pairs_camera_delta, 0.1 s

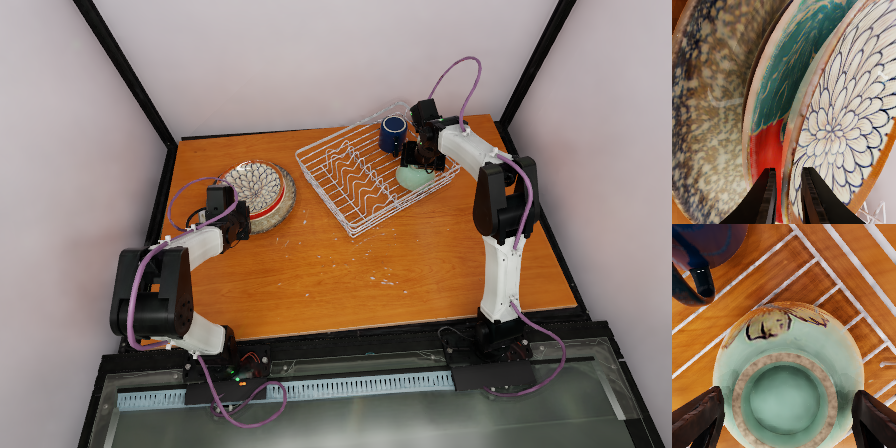R 243 -176 1022, 5 12 99, 99 12 -7, 68. L -255 -27 973, 2 -21 98, -3 -98 -21, 12. Camera 883, -3 -52 -86

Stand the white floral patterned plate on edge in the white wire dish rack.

R: position x=-4 y=-5 z=-25 rotation rx=+0.6 ry=-0.6 rz=-0.8 grip=+1 | L: position x=+0 y=-2 z=+12 rotation rx=+0.9 ry=+0.0 rz=+0.0 grip=-1
